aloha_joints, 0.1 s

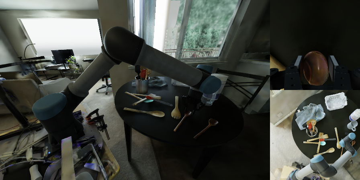R joints -219 -40 64 -108 -95 -39, 654 -395 36, -15 -1 -99, 0 -100 1, 35. Camera 70 -490 444, 59 66 -46, 74 -68 -3
[-3.830, -0.699, 1.116, -1.877, -1.666, -0.680, 0.41]

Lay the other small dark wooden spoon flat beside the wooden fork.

[-3.830, -0.692, 1.113, -1.873, -1.669, -0.679, 0.00]
